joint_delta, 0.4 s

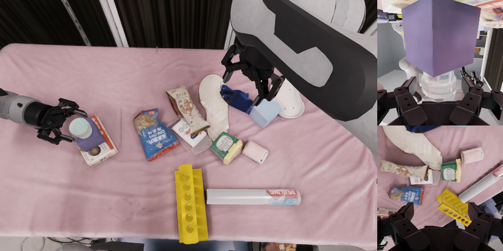R joints 10 -1 1 -117 14 103 2, 475 -105 304, -24 20 -95, -66 -76 1, 85. L joints 53 48 -16 -101 -37 65 -74, 407 347 154, -25 -97 9, 97 -25 -1, 72. Camera 164 4 845, 36 2 -93, 7 -100 1

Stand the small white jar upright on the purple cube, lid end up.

R500500500500500500500501 L506518503541505477488505
